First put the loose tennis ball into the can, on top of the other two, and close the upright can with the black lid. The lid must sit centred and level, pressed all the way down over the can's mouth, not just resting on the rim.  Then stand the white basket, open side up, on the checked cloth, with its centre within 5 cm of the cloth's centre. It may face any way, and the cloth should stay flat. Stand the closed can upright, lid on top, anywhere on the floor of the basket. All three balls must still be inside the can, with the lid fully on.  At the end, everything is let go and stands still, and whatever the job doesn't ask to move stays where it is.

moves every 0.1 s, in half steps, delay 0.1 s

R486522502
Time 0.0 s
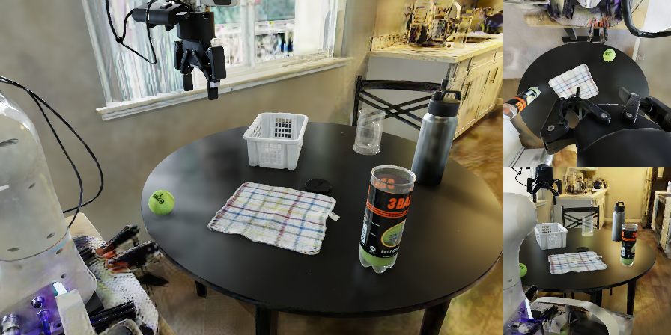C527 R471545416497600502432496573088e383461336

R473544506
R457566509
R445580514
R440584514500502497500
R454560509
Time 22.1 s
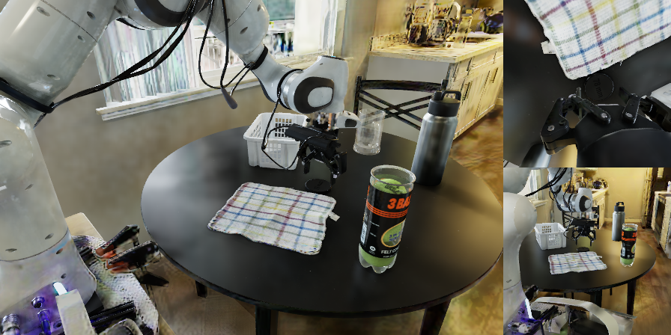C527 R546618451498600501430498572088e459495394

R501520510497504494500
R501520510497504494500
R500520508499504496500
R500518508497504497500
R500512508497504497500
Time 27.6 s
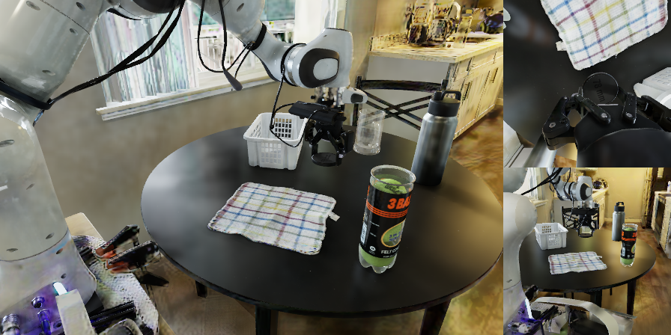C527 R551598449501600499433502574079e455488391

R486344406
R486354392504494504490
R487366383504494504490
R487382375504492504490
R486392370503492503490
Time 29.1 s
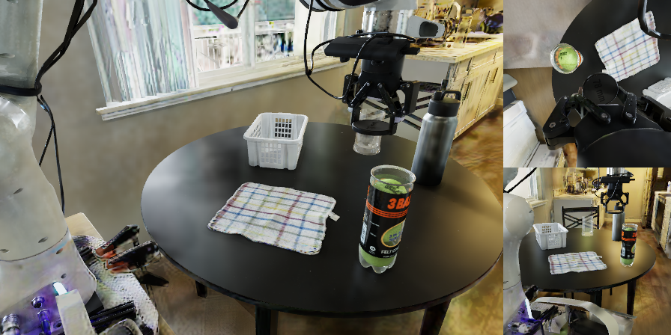C527 R561559397500600498435502576079e445470369

R485452420504492502490
R482458438506492500490
R484466434506492500490
R484474428507492502490
R486480416505492503490
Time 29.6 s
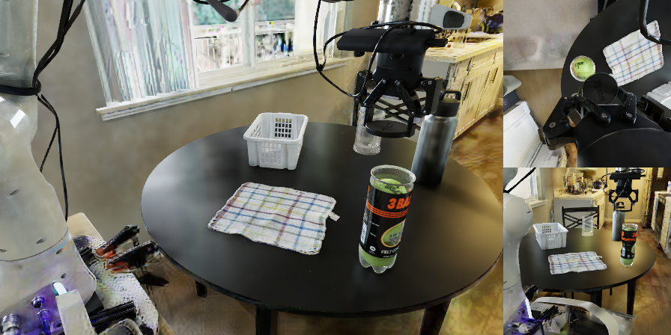C527 R563556382501600497435503576079e445469366

R484502428507492502490
R483520448507492502490
R482530473507492502490
R488532487509492498490
R495526494507492496490
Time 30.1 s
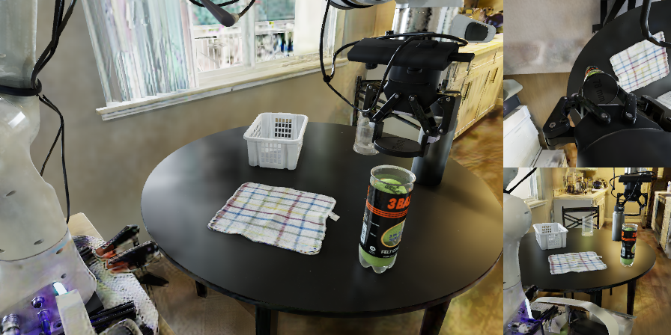C527 R562561373498600496434501576079e446469364

R496520498509492495490
R496514501509492495490
R497510503509492495490
R496506504510494496490
R497506505510494496490
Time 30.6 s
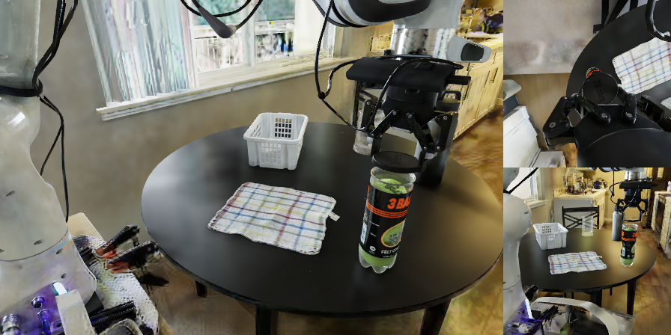C527 R562567371497600496434502575079e447470364

R497506505510494496490
R498502507512494495490
R497498508512494495490
R497492508512494495490
R497488508510494494490
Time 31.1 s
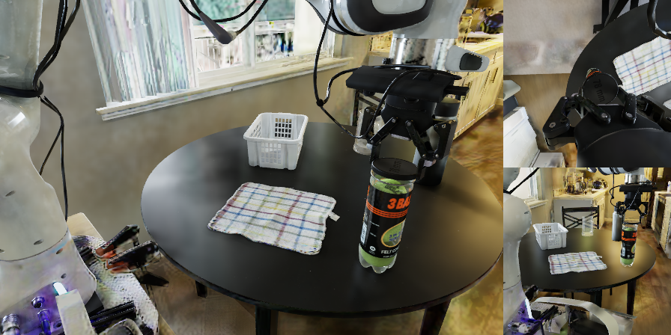C527 R562569371497600496434502575079e447470364

R497488508510494494490
R497488508510494496490
R493486507509496498490
R490486504506496497490
R491488502
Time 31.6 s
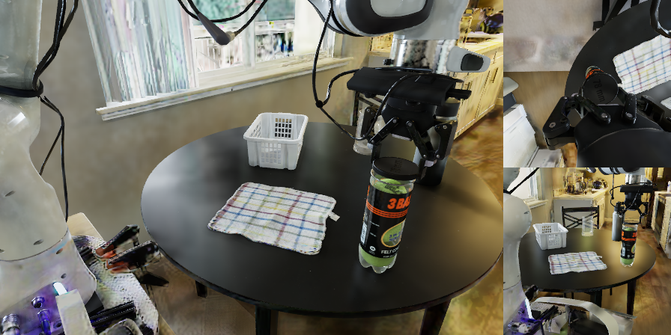C527 R562568372499600499432500573079e447470364

R493494504
R496498504
R500502503
R503504503
R503504500
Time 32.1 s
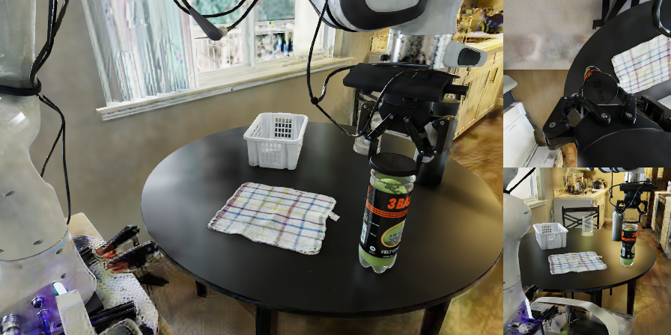C527 R561567372500600500431500573079e445469363

R503502500
R504502499
R504502499
R504502499
R504502499
R504502499
R507504502
R508508503
R511512503
R511514503
R510514502
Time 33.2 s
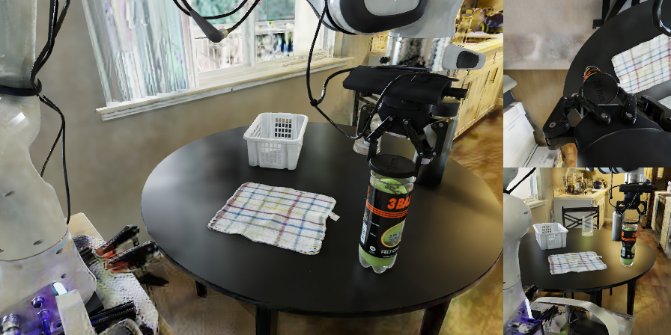C527 R561569373500600500431500573079e446469363

R510514502
R510514502
R507514502
R505516503
R504518502
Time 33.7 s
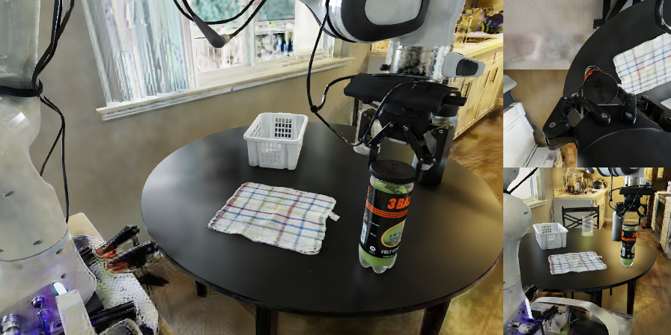C527 R562572373500600500431500573079e447470364

R501516501
R500516500
R497520500
R497520500
R497518500
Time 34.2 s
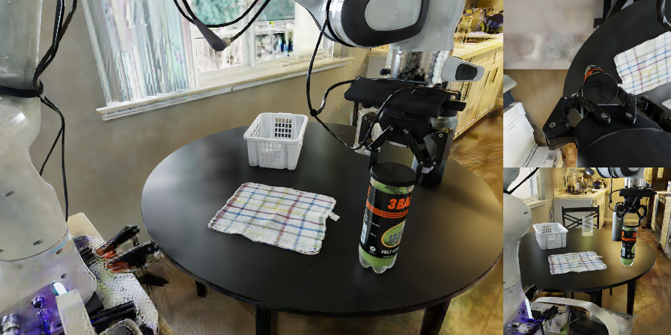C527 R562573373500600500431500573079e448471364

R497514500
R497512500
R496512498
R496512498
R496512498
R496512498
R496510498
R496510498
R496510498
R496510498
R496510498
R496510498
R496510498500502503514
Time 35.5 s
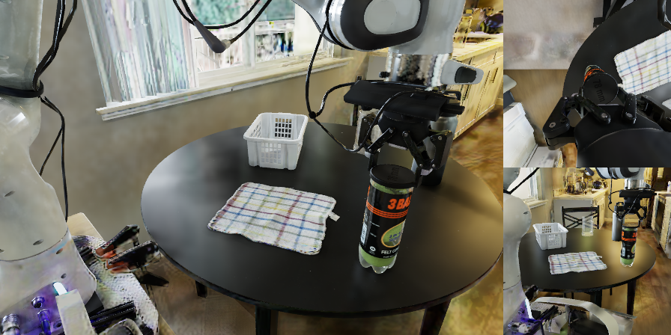C527 R562574373500600500432500573079e448471364

R496510498500502503509
R496510498499500501509
R499508499499500501505
R504496502
R505486503
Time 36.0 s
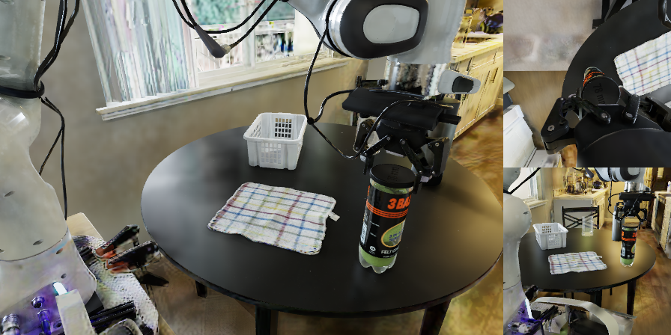C527 R561577372498600500432499573087e449471364

R505482503
R504484502
R501486501
R499490501
R496494501
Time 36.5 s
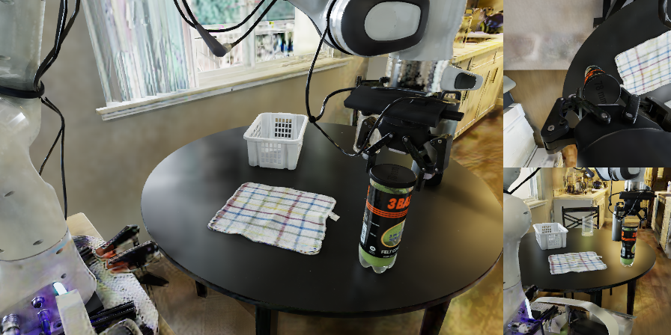C527 R563575373500600500432500573087e448471364

R494470500
R494446500
R486406515
R477376528500496503500
R467394551497494503500
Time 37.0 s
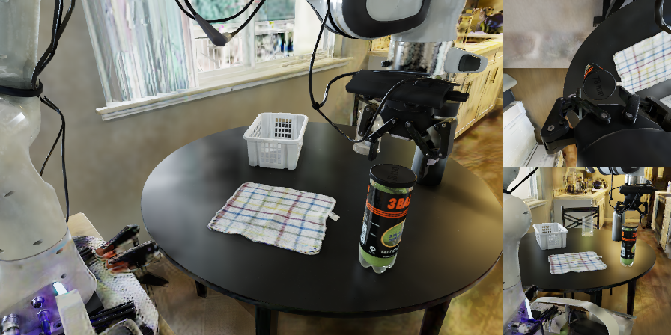C527 R562562376501600502430500572087e445469364

R459422566496494501500
R455456575494494503500
R463482555494496503500
R462502553493494504500
R457512554493494504500
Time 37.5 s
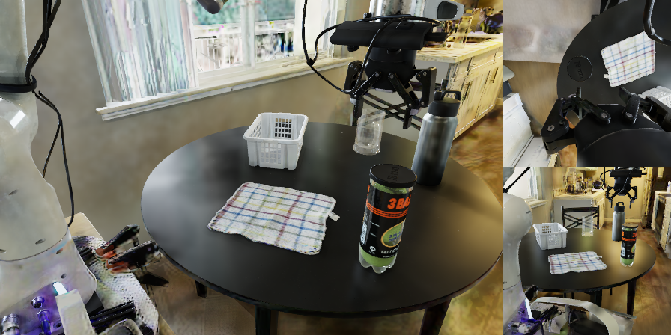C527 R558553389503600502427500568087e439466365

R451514565494494503500
R456512553494496503500
R456510556494494500500
R458510559494494500500
R456510568496494498500
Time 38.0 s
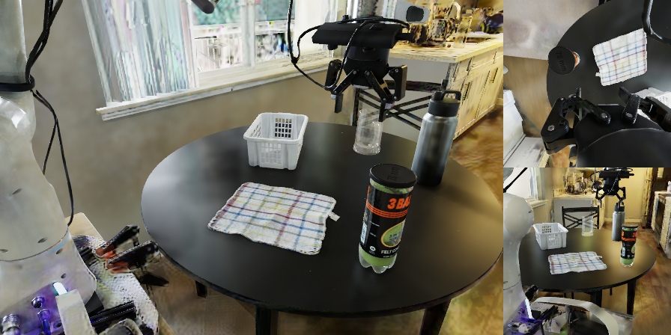C527 R550554404501600501423500564087e437465367

R464510553496496498500
R466510555496494496500
R467512559496494496500
R464514567496494496500
R471512555496496496500
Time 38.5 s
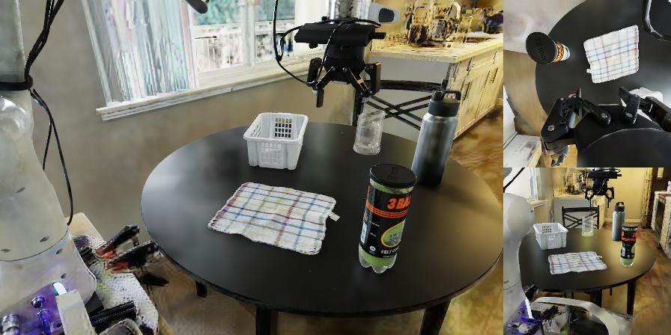C527 R543555418501600501419500559087e435465369

R471512558496494496500
R471512561496494496500
R468514569496494496500
R474514555496496496500
R474516558495494494500
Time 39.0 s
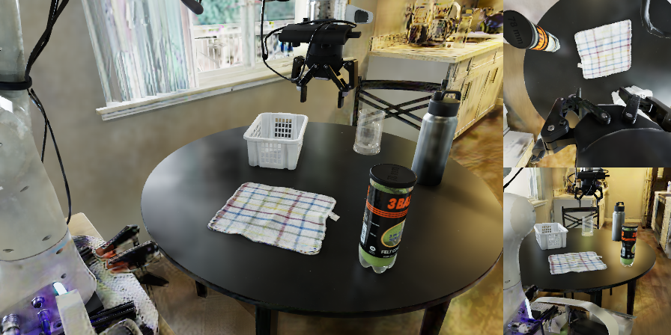C527 R537555431501600501417501555087e433465372

R475518562495494494500
R473520572496494496500
R481520560496496496500
R484520563496494496500
R485520567496494496500
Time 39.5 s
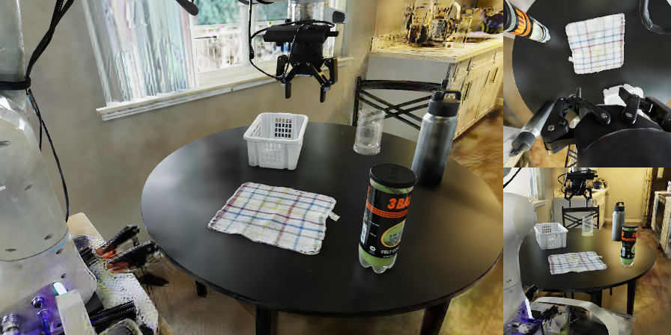C527 R530556445502600501413502550087e432465375

R484520578496494496500
R490518567496496496500
R490518570496494496500
R492518575496494496500
R488518583496494496500
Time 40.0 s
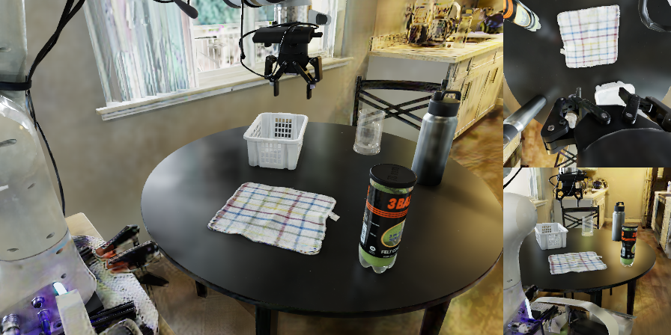C527 R524557457503600501411503545087e433467379

R492518569496496496500
R490518570496494496500
R489518574495494497500
R485518583493494495500
R489518569495496497500
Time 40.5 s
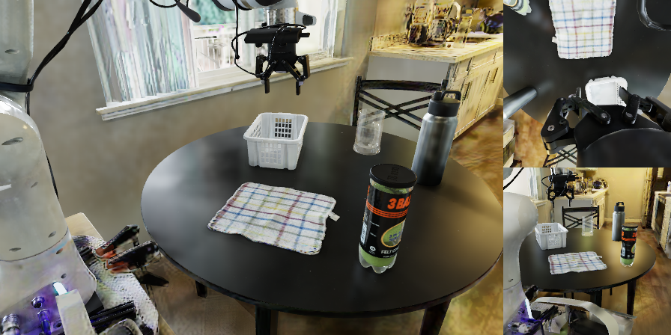C527 R518558473505600501408504540087e434470385

R485518570493496498500
R483518571493494498500
R481518578493494498500
R485518564492496500500
R485518567492496500500
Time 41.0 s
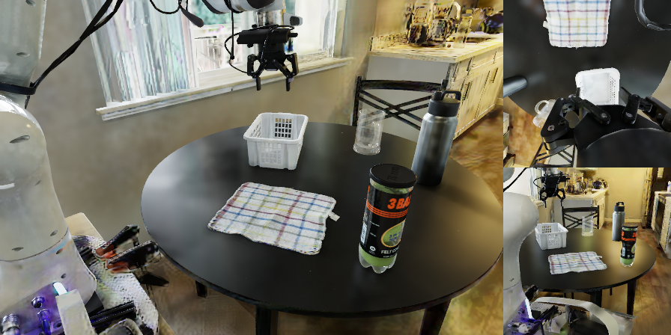C527 R512559487506600502406505535087e435474391

R483518571490494498500
R480520580492494497500
R484520566492496497500
R483526568493496498500
R485530570492494500500
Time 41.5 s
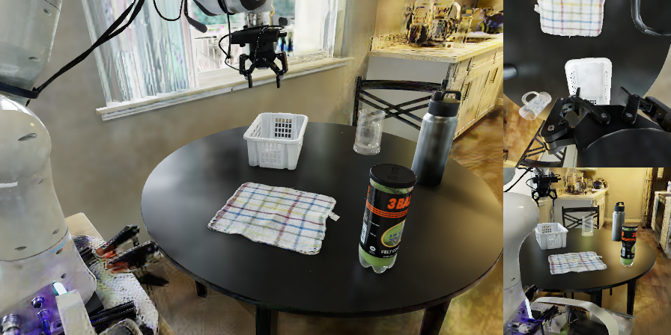C527 R507560499507600502405506530087e436479398

R481534578492494500500
R488532564490496498500
R488546562492496497500
R488560562492496497500
R485572564493496498500
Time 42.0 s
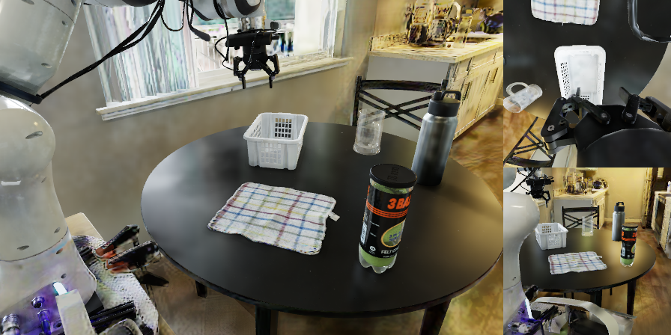C527 R502565512507600501403507525087e438487406

R491564551493498498500
R495572539493500498500
R500574527493500498500
R503572521495500497500
R503568519495500497500
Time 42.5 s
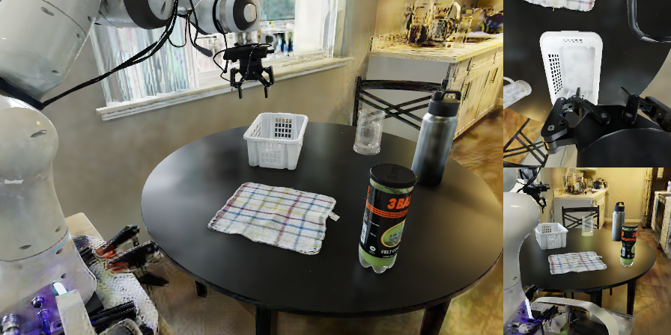C527 R499577519506600499403506522087e439496413

R505560520496500496500
R506544519
R508540515497502494500
R508536512500502494500
R509536510500502494500
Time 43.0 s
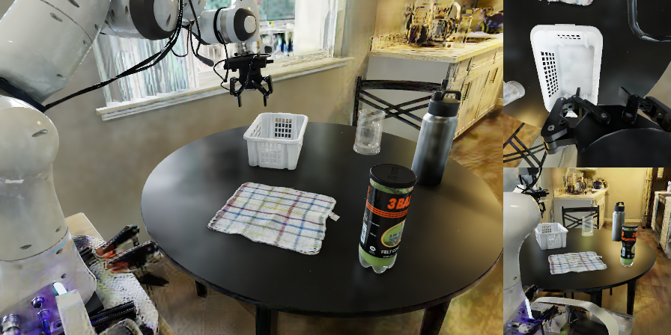C527 R498582521507600499402507521087e440499415

R507538507
R507540505
R505542503
R505540503496502496500
R506534500496502496500
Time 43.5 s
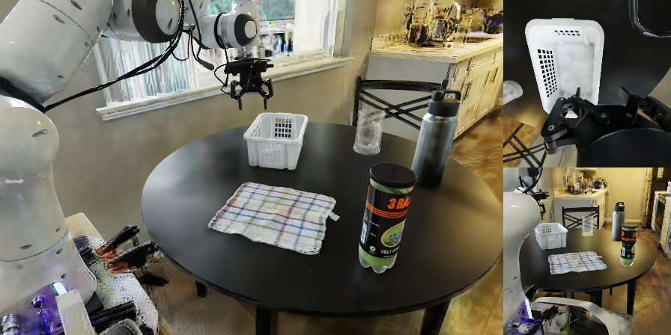C527 R499585521507600499402507521087e440501415

R504526502497502494500
R505522503
R505520503
R506520500
R504518502
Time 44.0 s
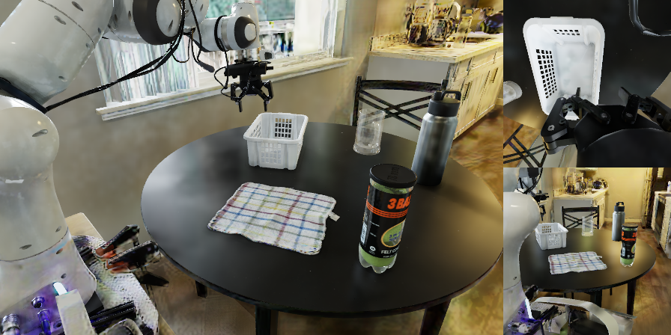C527 R499587521508600498403508522087e440502416

R503514500
R504506499
R504500499
R503496497
R501496499
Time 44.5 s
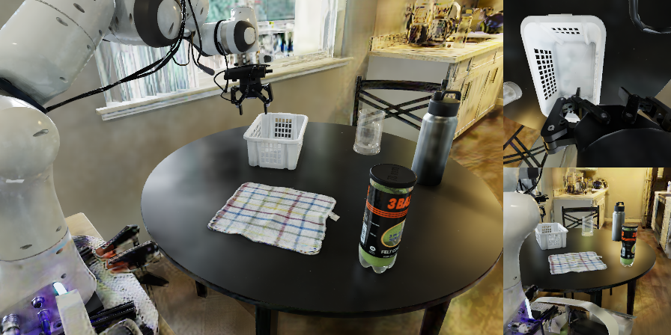C527 R499589522509600498403509522087e440503416

hold
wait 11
R496522490499504501500
R494542484499506501500
R494554484499506501465
R494556490501504501465
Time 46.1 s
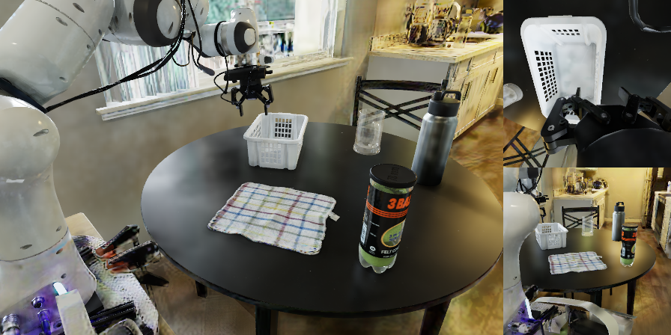C527 R499593520509600497403510524080e440503417

R496552496501502501467
R497548500503502500477
R499550501503502500486
R500552503503502500495
R498542504501500501460
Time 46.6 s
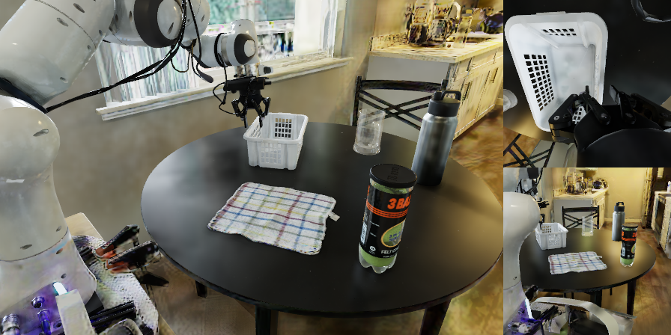C527 R499600519509600497403509524051e440503417

R500530506501500501460
R501518507503500500460
R502512509503500500460
R501510507503500500468
R501510507503500500477
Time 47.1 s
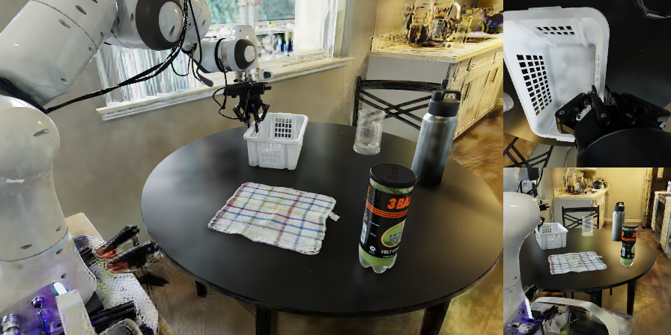C527 R499602519509600497403509524014e440504417

R500510506503500500486
R500510506503500500487
R500510503501500501486
R500510503500500500486
R499510501
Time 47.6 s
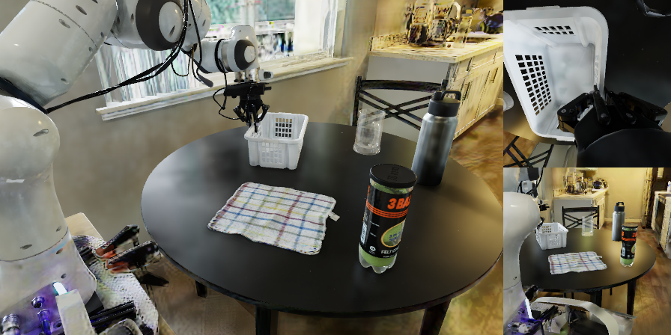C527 R499602519509600497403509524013e440502416

R499510501
R499508501
R499508501
R499484499
R500458497
R496444471
R493430444
R492420422
R489424397
R483434381
R476444374
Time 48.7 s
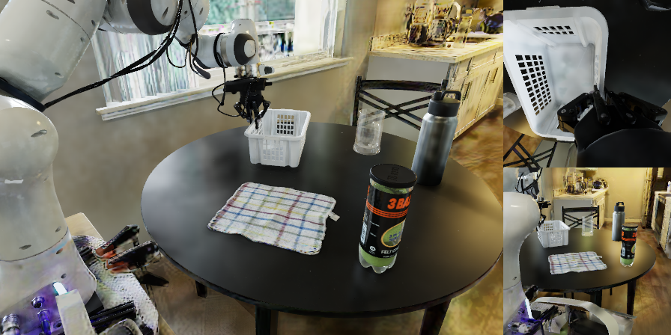C527 R500596511510600498404510526013e439494411

R476454398
R473458398
R473460395
R475460385
R480458405
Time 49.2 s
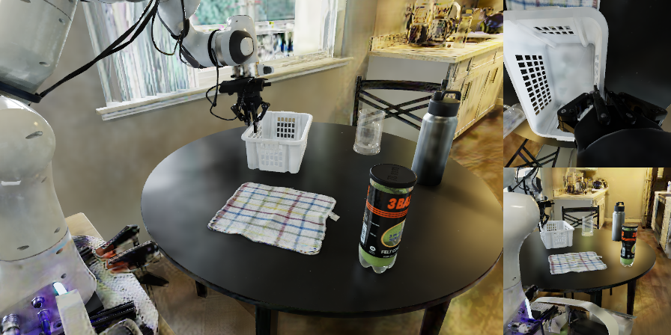C527 R498594494509600497404510527013e436481401

R480456403
R480456400
R478456391
R481458413
R481458410
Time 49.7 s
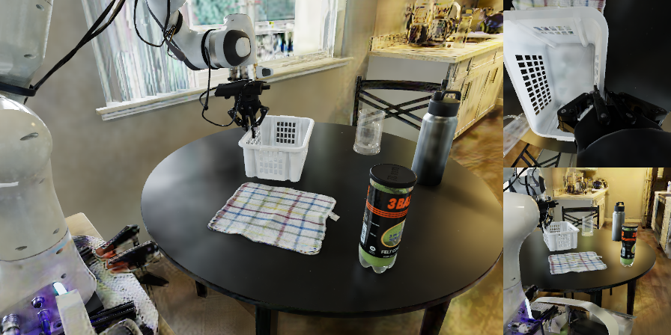C527 R496593480509599496404510527013e433473393

R480458405
R479458395
R482458414
R482458411
R480458408
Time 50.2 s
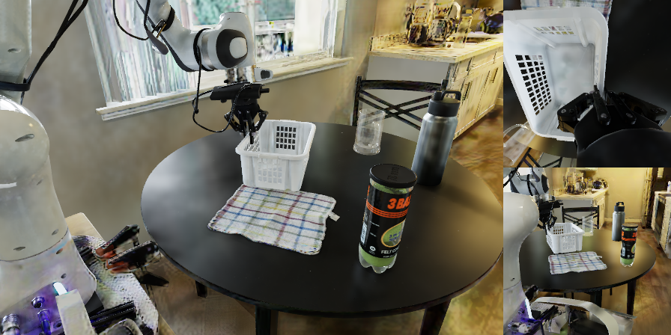C527 R495592466509600496404510527013e428467384

R479458398
R483460418
R484458415
R482458411503496500490
R482460401503496500490
